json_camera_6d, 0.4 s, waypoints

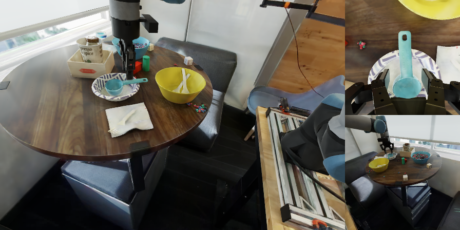R -145 -144 543, -13 74 65, 36 65 -67, 50. Camera 357, 11 -74 -67
{"arm": {"position": [-0.145, -0.144, 0.543], "rotation": [0.924, -0.145, 0.355, 0.359, 0.652, -0.668], "gripper": 0.050}}

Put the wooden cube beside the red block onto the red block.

{"arm": {"position": [-0.165, -0.255, 0.621], "rotation": [0.847, -0.265, 0.462, 0.516, 0.619, -0.592], "gripper": 0.050}}
